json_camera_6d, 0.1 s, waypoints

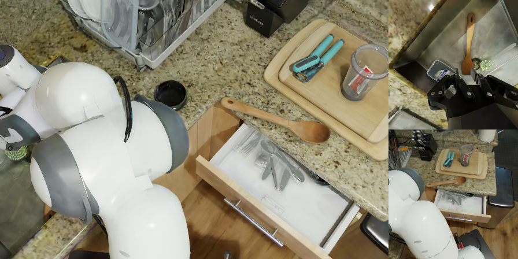R -398 5 1135, 0 45 90, -99 12 -6, 43. Camera 1199, 0 -45 -89
{"arm": {"position": [-0.398, 0.005, 1.135], "rotation": [0.135, 0.887, -0.441, -0.991, 0.120, -0.061], "gripper": 0.043}}

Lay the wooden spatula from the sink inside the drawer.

{"arm": {"position": [-0.431, 0.052, 1.175], "rotation": [0.109, 0.889, -0.444, -0.994, 0.099, -0.047], "gripper": 0.043}}
